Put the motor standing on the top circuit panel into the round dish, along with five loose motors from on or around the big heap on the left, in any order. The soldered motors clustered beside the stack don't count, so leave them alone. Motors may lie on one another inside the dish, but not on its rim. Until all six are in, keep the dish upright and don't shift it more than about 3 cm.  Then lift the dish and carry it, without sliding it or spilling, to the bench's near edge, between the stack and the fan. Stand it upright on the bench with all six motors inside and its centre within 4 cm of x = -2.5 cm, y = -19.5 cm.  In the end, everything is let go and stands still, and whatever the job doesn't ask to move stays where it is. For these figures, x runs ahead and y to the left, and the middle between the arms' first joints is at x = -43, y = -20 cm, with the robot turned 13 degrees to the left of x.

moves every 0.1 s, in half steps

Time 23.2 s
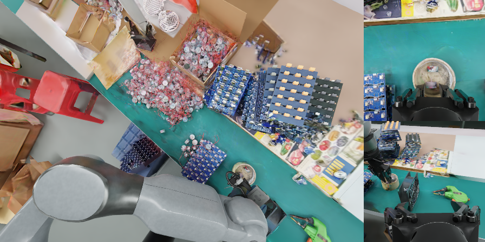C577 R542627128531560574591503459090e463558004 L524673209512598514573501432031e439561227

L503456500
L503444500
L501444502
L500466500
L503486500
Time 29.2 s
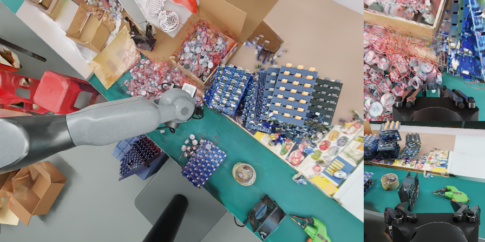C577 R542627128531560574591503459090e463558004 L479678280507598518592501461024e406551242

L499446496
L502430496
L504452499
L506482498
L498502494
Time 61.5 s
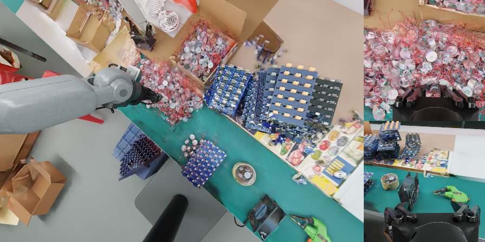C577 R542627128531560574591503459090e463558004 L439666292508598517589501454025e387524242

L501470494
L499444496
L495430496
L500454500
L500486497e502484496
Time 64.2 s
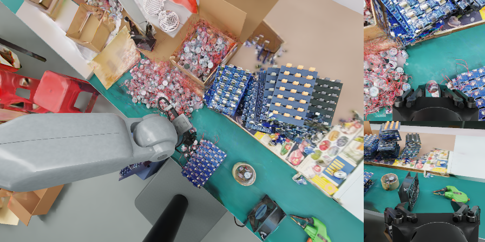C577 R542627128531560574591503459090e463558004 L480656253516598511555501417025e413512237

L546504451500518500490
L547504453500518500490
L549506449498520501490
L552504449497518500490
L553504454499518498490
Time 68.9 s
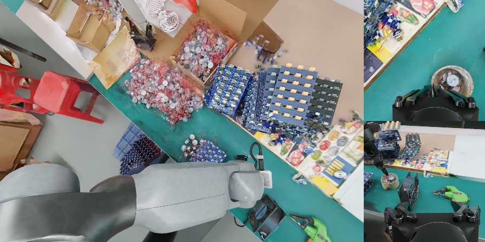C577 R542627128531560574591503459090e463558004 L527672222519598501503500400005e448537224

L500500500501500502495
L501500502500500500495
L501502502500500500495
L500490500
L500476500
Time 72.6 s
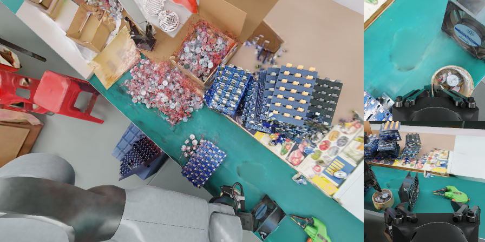C577 R542627128531560574591503459090e463558004 L515672195519598501504500400005e443538228

hold
L501500502502500499514
L500500500502500499511
L499500498500500500508
hold
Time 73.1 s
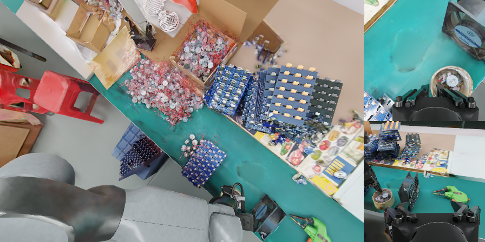C577 R542627128531560574591503459090e463558004 L515672196519598501504501400015e443537228

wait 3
L494476499
L490452500
L486428501500500500535
L479422498500500500535
L476418498500502500524
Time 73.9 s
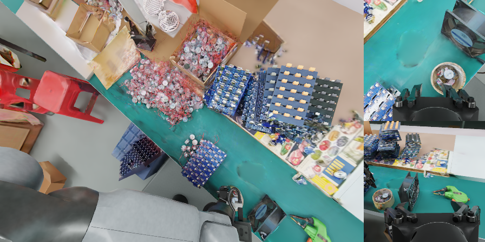C577 R542627128531560574591503459090e463558004 L511658196519598501504500400046e438529230

L475418496500502500507
L486450498
L496484498e498478497
L496500498e504490495
hold
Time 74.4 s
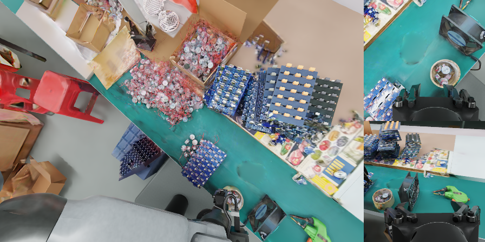C577 R542627128531560574591503459090e463558004 L509650196519598501504500400049e435521231

hold
hold
hold
hold
hold
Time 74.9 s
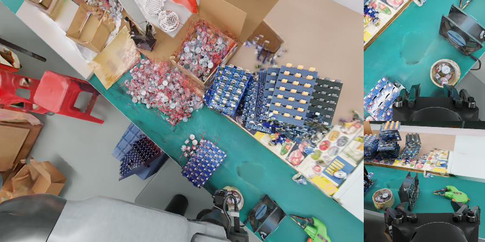C577 R542627128531560574591503459090e463558004 L509650196519598501504501400049e435521231

hold
hold
hold
hold
hold
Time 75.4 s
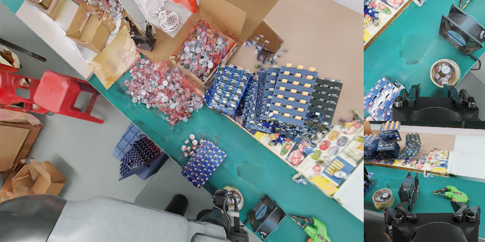C577 R542627128531560574591503459090e463558004 L509650195519598501504501400049e435521231

hold
hold
hold
hold
hold
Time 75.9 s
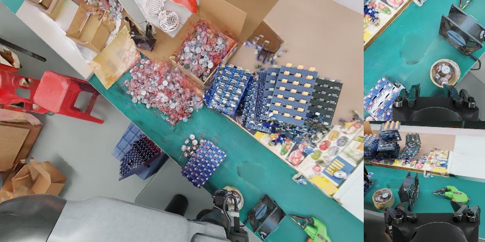C577 R542627128531560574591503459090e463558004 L509650195519598501504501400049e435521231

done
